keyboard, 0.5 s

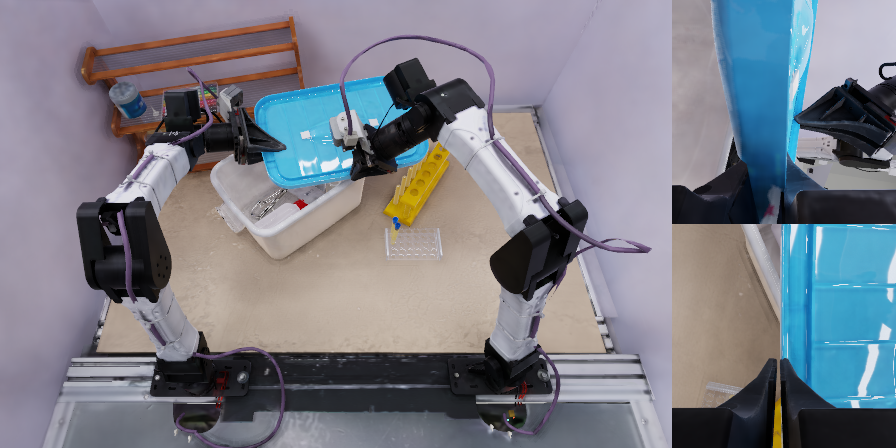R 19 632 475, -77 64 -7, -24 -19 95, 2. L -131 640 551, 94 22 26, 23 -97 -1, 9. Camera 898, -2 87 50, 100 2 0

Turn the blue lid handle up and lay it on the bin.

R> a19 r15 w60 i24 q7 j7 x2 L> a26 r66 w22 i22 q7 j8 x9
